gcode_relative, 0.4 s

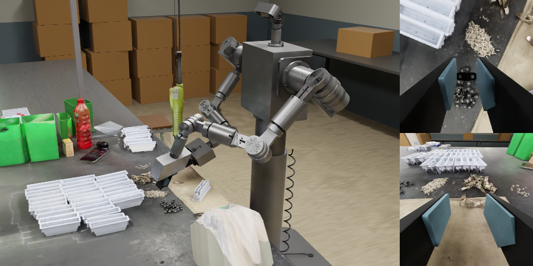R 413 -53 65, 91 4 -42, 5 -100 1, 42. L 540 145 87, 22 -37 -90, -86 -50 -1, 23. Camera 942 1678 871, -32 -88 -34, -94 34 0

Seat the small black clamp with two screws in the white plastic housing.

T1 G91 G1 X0.0 Y0.0 Z0.0 A0.0 B0.0 C0.0 S42.1
T2 G91 G1 X-13.2 Y-3.4 Z-0.5 A1.0 B0.5 C-6.2 S17.0
